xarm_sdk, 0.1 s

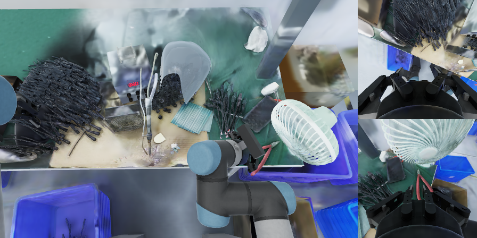R 351 -277 60, 27 -65 -71, -92 -39 0, 25. L 354 369 233, -16 -7 -98, 42 -91 0, 85. Camera 142 -37 748, 42 0 -91, -1 -100 0
right.set_servo_cartesian([351.2, -277.2, 60.4, 179.9, -45.0, -67.0])
right.set_gripper_position(254)
left.set_servo_cartesian([354.0, 369.0, 232.7, 179.9, 10.1, 24.9])
left.set_gripper_position(849)

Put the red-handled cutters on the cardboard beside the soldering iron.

right.set_servo_cartesian([353.9, -285.1, 44.5, 179.8, -45.0, -66.7])
right.set_gripper_position(256)
left.set_servo_cartesian([353.9, 369.0, 232.6, 179.9, 10.1, 24.9])
